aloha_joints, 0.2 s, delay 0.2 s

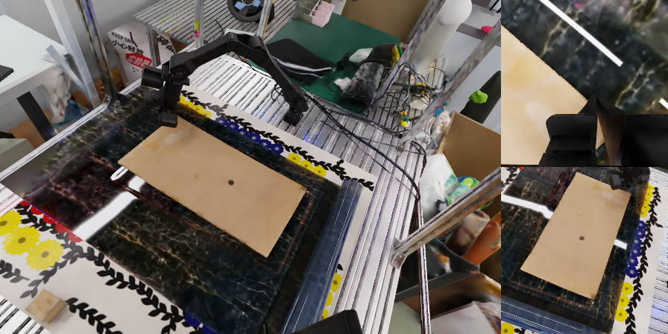R joints -50 134 105 -43 0 0, 333 -395 16, 19 -22 -96, -76 -65 0, 0. Camera 891 190 797, -57 -21 -79, -50 86 13
[-0.873, 2.345, 1.827, -0.756, -0.004, -0.008, 0.00]

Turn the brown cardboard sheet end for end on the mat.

[-0.883, 2.320, 1.920, -0.880, -0.006, -0.008, 0.00]
